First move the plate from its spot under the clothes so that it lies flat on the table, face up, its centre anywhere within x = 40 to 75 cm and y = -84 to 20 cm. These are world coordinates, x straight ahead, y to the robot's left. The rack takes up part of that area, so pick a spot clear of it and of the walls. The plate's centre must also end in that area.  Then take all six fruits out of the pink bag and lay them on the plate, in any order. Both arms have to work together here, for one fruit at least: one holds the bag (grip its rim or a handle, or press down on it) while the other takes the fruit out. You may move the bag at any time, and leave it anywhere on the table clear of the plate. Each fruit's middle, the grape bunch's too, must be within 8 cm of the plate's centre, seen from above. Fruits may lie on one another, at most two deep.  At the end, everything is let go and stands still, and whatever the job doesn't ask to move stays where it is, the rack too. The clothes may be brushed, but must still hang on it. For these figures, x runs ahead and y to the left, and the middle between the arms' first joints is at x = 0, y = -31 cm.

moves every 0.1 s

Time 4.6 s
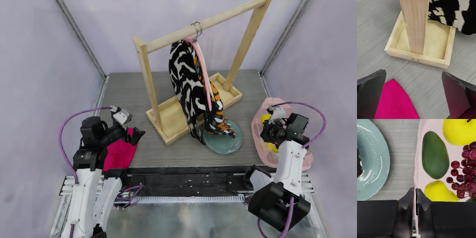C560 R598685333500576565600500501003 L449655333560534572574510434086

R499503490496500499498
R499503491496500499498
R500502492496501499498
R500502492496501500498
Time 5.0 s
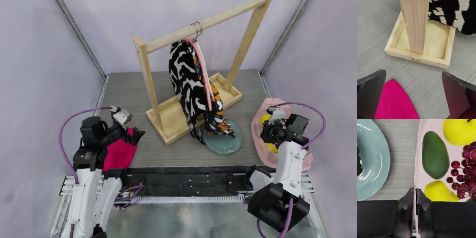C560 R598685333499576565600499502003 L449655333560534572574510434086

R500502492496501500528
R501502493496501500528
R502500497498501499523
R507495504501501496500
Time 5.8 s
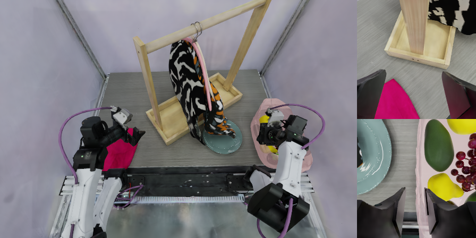C560 R596688329499580560600501500030 L449655333560534572574510434086

R505493507504500497500
R503495505
R501496504
R501498501
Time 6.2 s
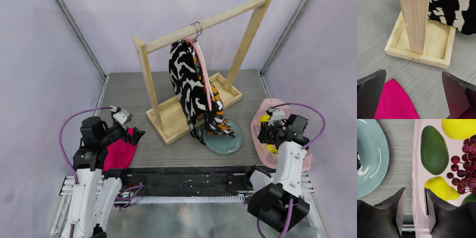C560 R598686331501578562600499500030 L449655333560534572574510434086

R500499500
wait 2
R499495499499500501507
R499490498498501502507
R498472493495501502505
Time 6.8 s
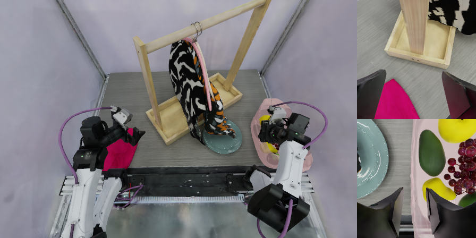C560 R598684332501577563600498500036 L449655333560534572574510434086

R495461487491501501500
R490456479487492495500
R485461473484483488500
R478477468480473484500
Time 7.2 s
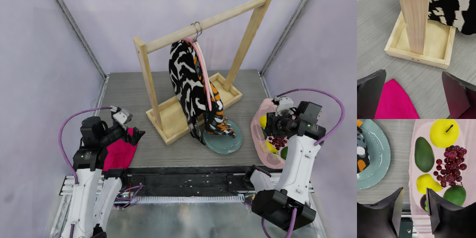C560 R598665331504579562599489508036 L449655333560534572574510434086

R478489466479468480500
R479500465479466479500
R481504466480465478500
R479508466481464478500
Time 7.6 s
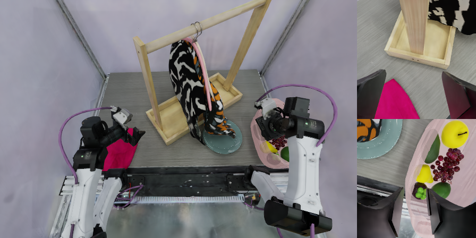C560 R589662325500586551586474543036 L449655333560534572574510434086

R478510467482464478500
R474518466482464480500
R473526465482466481500
R472537464483471482500
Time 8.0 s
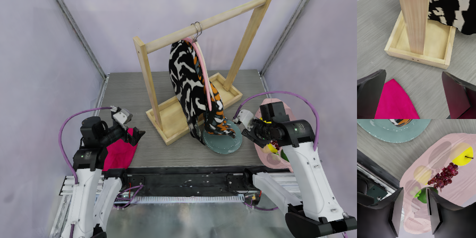C560 R577665319496591541555467577036 L449655333560534572574510434086

R473544464485475483500
R475548469492481485500
R478548475498486486500
R480548484509489488500
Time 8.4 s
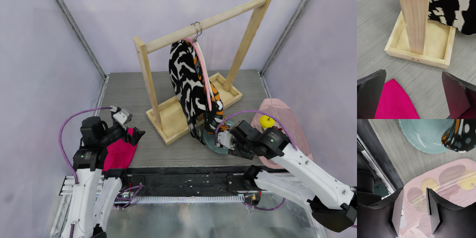C560 R565678309496595532522469593036 L449655333560534572574510434086

R480547492517492490500
R481547499526494492500
R483546505532495494500
R486540510533498496500
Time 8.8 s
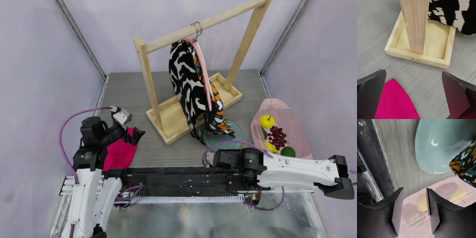C560 R557693306497588548501452588036 L449655333560534572574510434086

R490533513533500498500
R494519514527503501500
R497510513521503503500
R501503511515504503500
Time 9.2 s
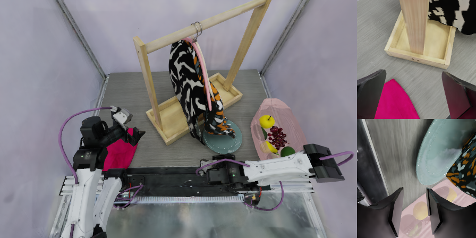C560 R553700308498576564498436576036 L449655333560534572574510434086

R505500509511503502500
R510500507508502498500
R513500506507501496500
R515500506506501495500
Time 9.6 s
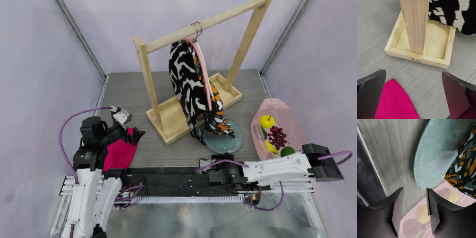C560 R551700309496574567503433574036 L449655333560534572574510434086

R515500506506501494500
R513500505505500495500
R509499504503500496500
R506499502502500497500
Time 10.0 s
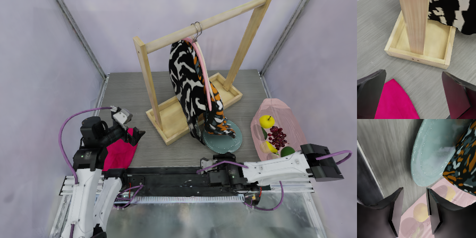C560 R554701310498571570502430571036 L449655333560534572574510434086

R504499501
R503499500
hold
hold
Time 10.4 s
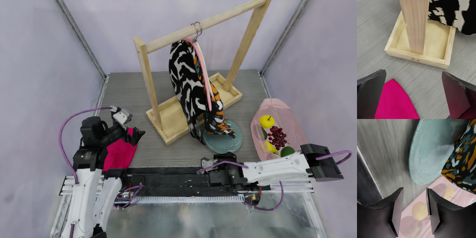C560 R555700310499570571501429570036 L449655333560534572574510434086

hold
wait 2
R498504501
R498507502
R496515505
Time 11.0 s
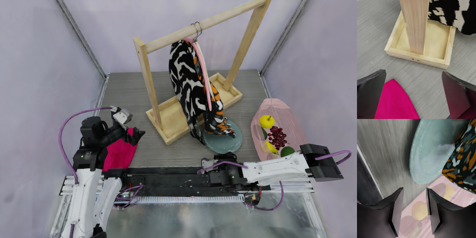C560 R555700310500570571500429570036 L449655333560534572574510434086

R493521508
R491522513
R488520516499499502500
R487514519499498504492
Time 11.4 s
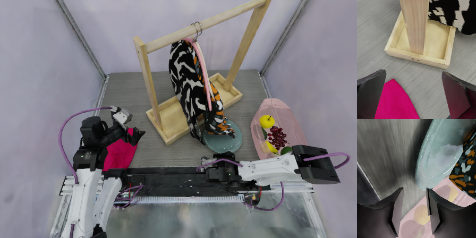C560 R557707313504571571500429571035 L449655333560534572574510434086

R485509520499497504492
R486506519499496504491
R486504516499495503500
R487503512499495503500
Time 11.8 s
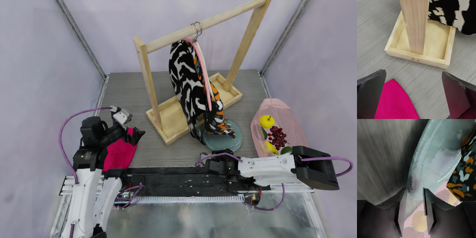C560 R556709319504570571501429570026 L449655333560534572574510434086

R487503508499495503500
R489502505498496503500
R490502503498496503500
R491502502498497503500
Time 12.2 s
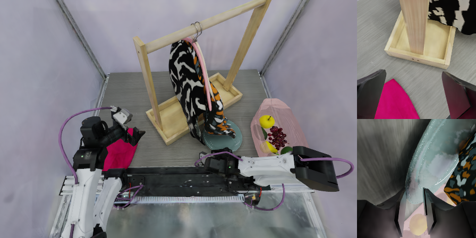C560 R555709320503570571499429570026 L449655333560534572574510434086

R492502501498498504500
R492502501498498504500
R493501501498499504500
R495501500499499502474
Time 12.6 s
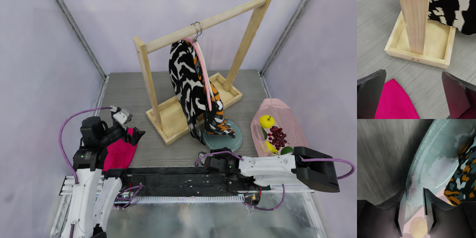C560 R554709320500571571500429571026 L449655333560534572574510434086

R497501500500499501474
R499500500500500500485
R500501499499500500491
R500502499499500500491
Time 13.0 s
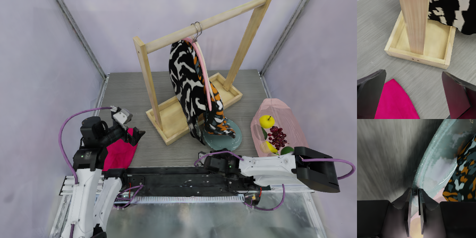C560 R553709321499570571499429570010 L449655333560534572574510434086

R500502499499500500491
R500501499
hold
R500502499
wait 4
R499499496
R499498493
R498493484
R497488475500501498491
R494482466
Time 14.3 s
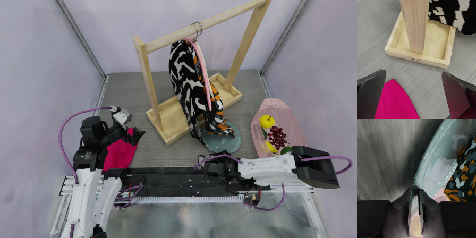C560 R552708316498571571496429571010 L449655333560534572574510434086

R495478462500503497491
R497473457501505498492
R500469455501505498492
R496460449501504499493
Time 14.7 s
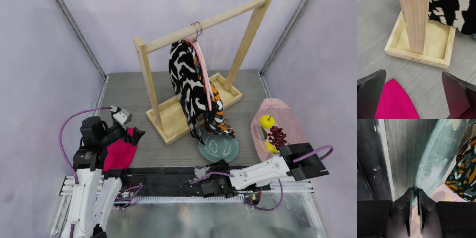C560 R546703304496572570492430571008 L449655333560534572574510434086

R493453446500502500493
R483441448497495505494
R475433453494490509495
R470425469491482512500
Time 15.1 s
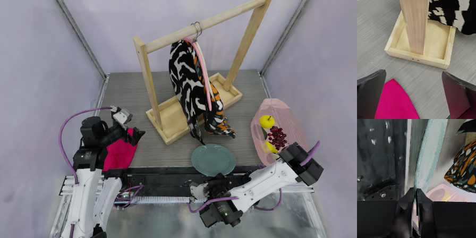C560 R536688283484576562491436576004 L449655333560534572574510434086

R465420482489476514500
R468416496491469513500
R470413503494464511500
R477407511503461511500
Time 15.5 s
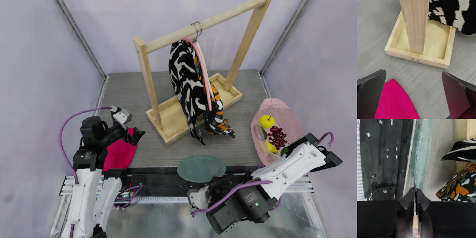C560 R525665277457581540481448583003 L449655333560534572574510434086

R483402515509459511499
R493397517517461513499
R500393519523464515499
R506392525529472518499
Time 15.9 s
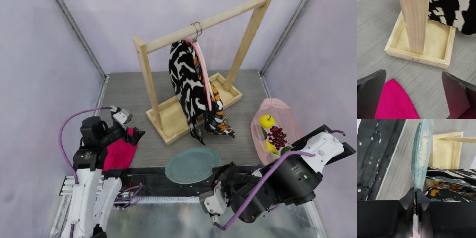C560 R521637278434571524460440569003 L449655333560534572574510434086

R509392530533479520499
R509392541537490522499
R510391549539499523499
R512395558541510521499
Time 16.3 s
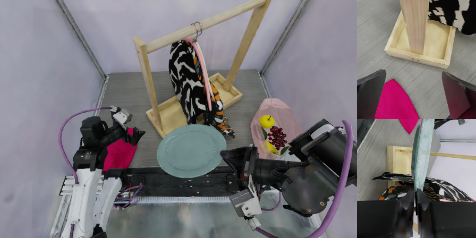C560 R523608285417550526464418545003 L449655333560534572574510434086

R516397563541519520499
R523411567539529516499
R531421570536536513499
R545437573530543511499
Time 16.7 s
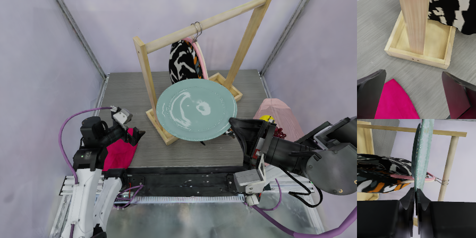C560 R526587301421528554479404520003 L449655333560534572574510434086

R556447572523546510499
R564465568516548509499
R571479564511548508499
R571492555507544507499
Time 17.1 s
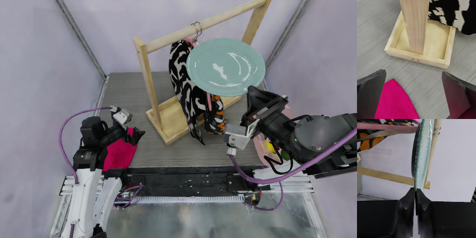C560 R542582322453517587488402513003 L449655333560534572574510434086

R566498548504539507499
R557504541502532507499
R550508537500526508499
R543513536499521508499
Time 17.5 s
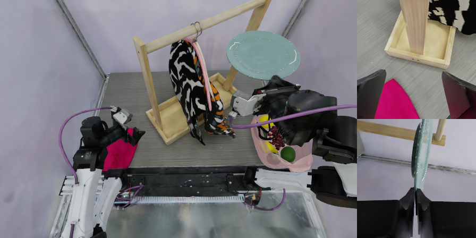C560 R562586335488517598495402517003 L449655333560534572574510434086

R539515536499517508499
R539518538499514508499
R538520540499511508499
R538524546498507507499
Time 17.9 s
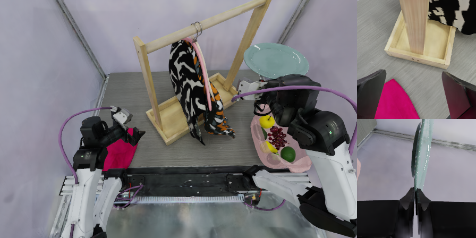C560 R580601347514531594504405530003 L449655333560534572574510434086

R537527552498503506499
R534530558497497505499
R531532561496492503499
R524523556499488501499
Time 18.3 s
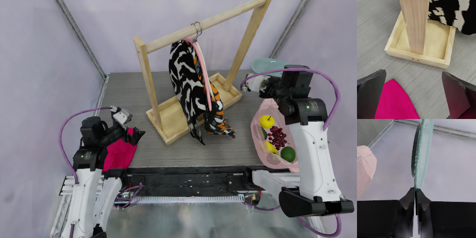C560 R595622363518550585513413548003 L449655333560534572574510434086

R519515551501486499499
R510495538506487498499
R505483530509489496499
R501475520512493495499
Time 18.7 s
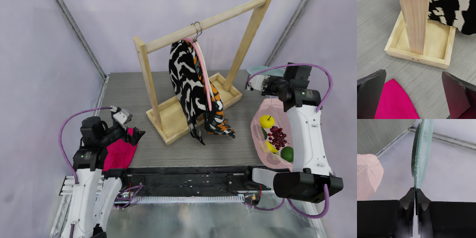C560 R600634372508558581512419558003 L449655333560534572574510434086

R500469514513495495499
R501466510514498495499
R503468508513499495499
R503469507512500495499
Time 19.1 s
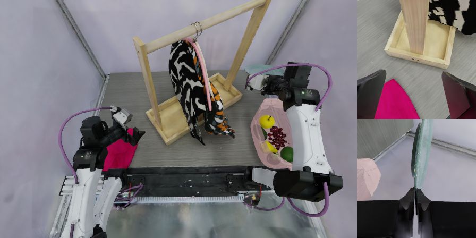C560 R599633373506557582509418556003 L449655333560534572574510434086

R504470507512500495499
R503471506511500496499
R503474504510501497499
R503478502508501498499
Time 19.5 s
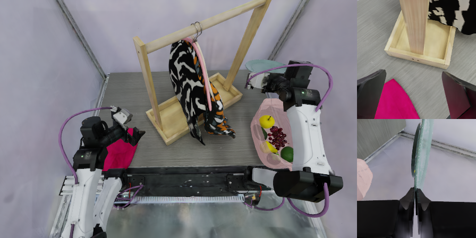C560 R599629375506552585507415552003 L449655333560534572574510434086

R502483500506501498499
R502489500503501499499
R502494500
R501498500
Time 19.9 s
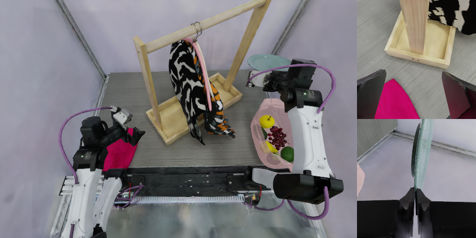C560 R599625375507548588506412547003 L449655333560534572574510434086

hold
R501505500
R500505500
R500505500
R500505500
R500505500
R500505500
R500504500
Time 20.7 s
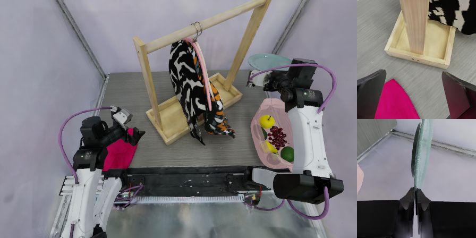C560 R600625375507548588506412547003 L449655333560534572574510434086

R500504500
R500502500
hold
hold
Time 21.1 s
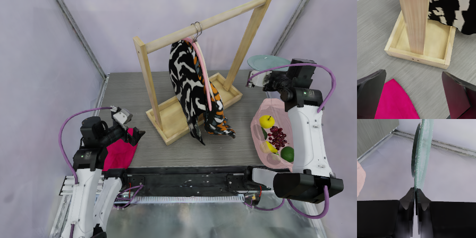C560 R600625375507549587506413548003 L449655333560534572574510434086

hold
R503503505 L505500497500501500500
R506506511499499500499 L511500495500503500500
R514515525497499500499 L524501488499506500487
R520521539497498500499 L534501482499508499487
R523527551496497500499 L541501478499509498480
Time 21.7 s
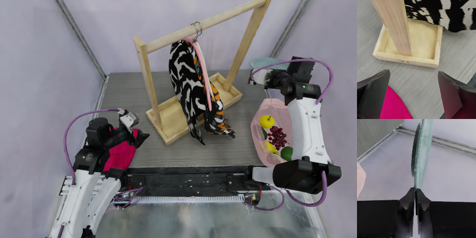C560 R604630380509553584508415553003 L456656329566535566568510427074

R524530556496495500499 L542500479499507498488
R522530557497494500499 L544499481499506497480
R519530557498494500499 L546497483499505497487
R514535554498494500499 L550497484499505496478
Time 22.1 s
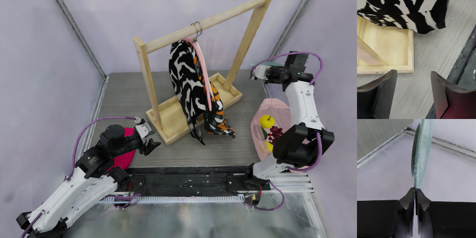C560 R615646398507562578509422561003 L474657317579537550550508414050

R510539552497494500499 L555498484498505496485
R506546547496494500499 L559497483499506496476
R504549543496494500499 L562494481499507494485
R500550536495494500499 L563490481500508493477
